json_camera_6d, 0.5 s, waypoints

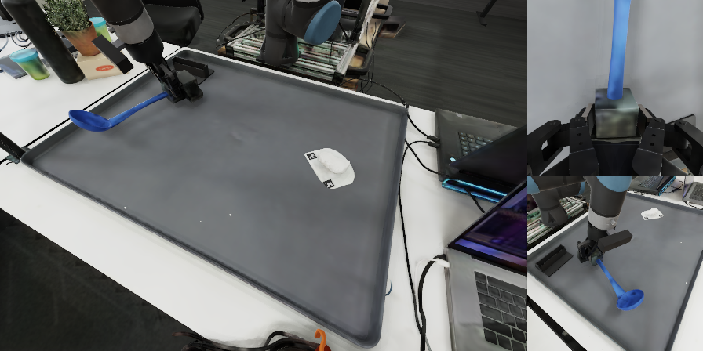R -255 -244 590, 3 32 95, -72 -65 25, 45. Camera 412, 2 -59 -81
{"arm": {"position": [-0.255, -0.244, 0.590], "rotation": [-0.690, 0.692, -0.211, -0.723, -0.645, 0.246], "gripper": 0.045}}

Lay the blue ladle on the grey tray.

{"arm": {"position": [-0.253, -0.230, 0.609], "rotation": [-0.690, 0.694, -0.206, -0.723, -0.646, 0.247], "gripper": 0.006}}
